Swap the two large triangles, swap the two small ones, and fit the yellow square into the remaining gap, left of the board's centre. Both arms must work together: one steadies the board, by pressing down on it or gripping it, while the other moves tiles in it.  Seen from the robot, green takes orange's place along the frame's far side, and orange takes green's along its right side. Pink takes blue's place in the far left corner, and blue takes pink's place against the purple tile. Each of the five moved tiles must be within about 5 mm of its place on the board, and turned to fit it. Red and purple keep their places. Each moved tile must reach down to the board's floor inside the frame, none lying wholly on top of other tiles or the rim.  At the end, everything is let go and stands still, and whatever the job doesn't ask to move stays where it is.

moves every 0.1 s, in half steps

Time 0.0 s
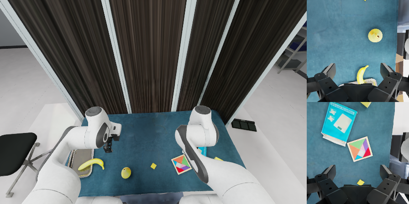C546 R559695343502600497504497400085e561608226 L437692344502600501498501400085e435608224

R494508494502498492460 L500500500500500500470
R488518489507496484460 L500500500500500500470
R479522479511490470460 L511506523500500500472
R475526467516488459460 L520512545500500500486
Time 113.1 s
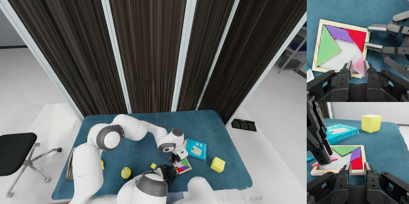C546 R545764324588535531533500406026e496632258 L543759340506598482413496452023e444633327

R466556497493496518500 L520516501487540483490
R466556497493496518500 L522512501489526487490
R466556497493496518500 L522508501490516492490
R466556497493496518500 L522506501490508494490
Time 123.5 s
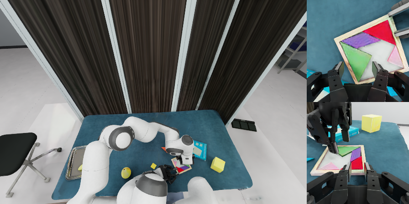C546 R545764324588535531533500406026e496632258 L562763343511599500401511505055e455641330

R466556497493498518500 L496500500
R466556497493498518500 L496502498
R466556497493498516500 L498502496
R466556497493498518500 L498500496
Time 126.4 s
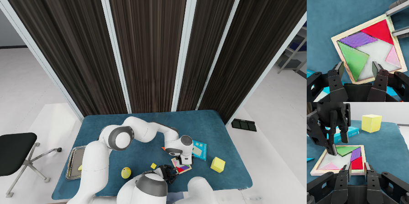C546 R545764324588535531533500406026e496632258 L561764343511599500401511504055e455641330

R466556497493496518500 L508518498
R466556497493496518500 L508516500
R466556497493496518500 L510516500
R466556497493496518500 L510516500
R466556497493496518500 L510516500
R466556497493496518500 L510512500
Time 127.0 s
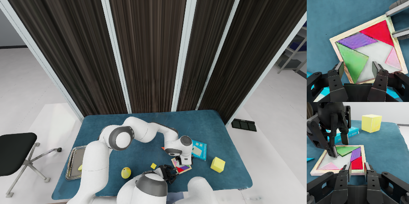C546 R545764324588535531533500406026e496632258 L560766343511599499401511504055e455642330

R466556497493496518500 L510508502
R466556497493496518500 L510502504
R466556497493496518500 L508500504
R466556497493496518500 L506500504
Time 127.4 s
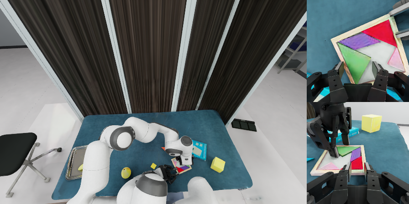C546 R545764324588535531533500406026e496632258 L562766343512599499401512503055e456643331

R466556497493496518500
R466556497493496518500
R466556497493496518500
R466556497493496518500 L496500502
R466556497493496518500
R466556497493496518500
R466556497493496518500
R466556497493496518500
R466556497493496518500
R466556497493496518500
R466556497493496518500
R466556497493496518500
R466556497493496518500
R466556497493496518500 L500500500
R466556497493496518500 L504500498
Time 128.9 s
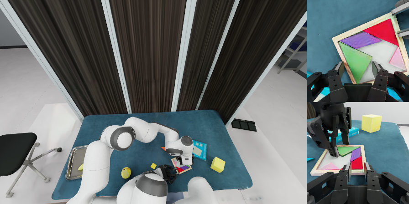C546 R545764324588535531533500406026e496632258 L562766343511599500401511503055e456643331

R466556497493496518500 L508502494
R466556497493496518500 L512502493
R466556497493496518500 L513502487
R466556497493496518500 L515500485
R466556497493496518500 L517500481
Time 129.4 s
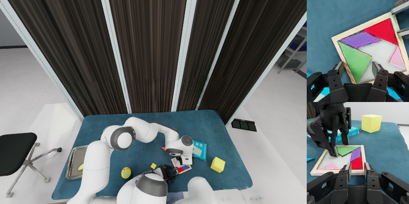C546 R545764324588535531533500406026e496632258 L562766344511599500401511503055e456643331

R466556497493496518500 L517500477
R466556497493496518500 L517500477
R466556497493496518500 L517500477
R466556497493496518500 L515500479
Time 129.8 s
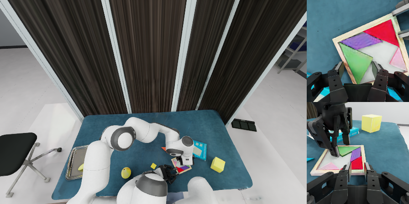C546 R545764324588535531533500406026e496632258 L562766343511599500401511504055e457643330

R466556497493496518500 L513500481
R466556497493496518500 L513500483
R466556497493496518500 L513500483
R466556497493496518500 L513500483
R466556497493496518500 L511500486
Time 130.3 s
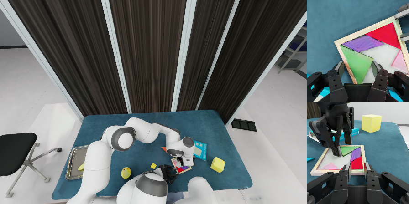C546 R545764324588535531533500406026e496632258 L563766342511599500401511504055e457643330

R466556497493496518500 L506500490
R466556497493496518500 L506500490
R466556497493496518500 L506500490
R466556497493496518500 L508496492500500504500
R466556497493496518500 L508494492503500512500
R466556497493496518500 L508492492505500518500
R466556497493496518500 L510488492507500520500
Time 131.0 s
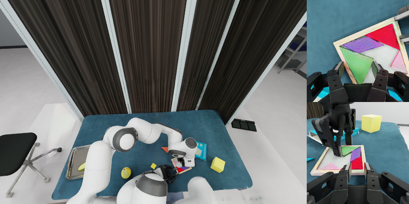C546 R545764324588535531533500406026e496632258 L563767341505600502400504504055e460643329

R466556497493496518500 L510486494507500520500
R466556497493496518500 L510484494505498520500
R466556497493496518500 L510484494505498520500
R466556497493496518500 L510484494505498520500
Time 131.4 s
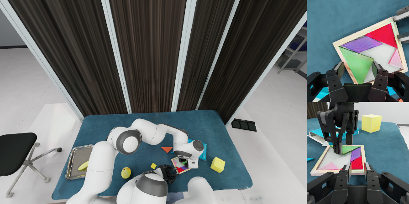C546 R545764324588535531533500406026e496632258 L563766341493600507400493505055e465643327

R466556497493496518500 L510484492505498520500
R466556497493496518500 L510484492503496520500
R466556497493496518500 L510484492503496520500
R466556497493496518500 L510482492503496520500
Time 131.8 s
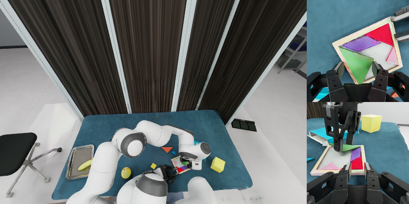C546 R545764324588535531533500406026e496632258 L563765341482598512402482504055e471644324

R466556497493496518500 L510486492499496512500
R466556497493496518500 L510488492498496506500
R466556497493496518500 L510492492494496502500
R466556497493496518500 L508492492492496498500
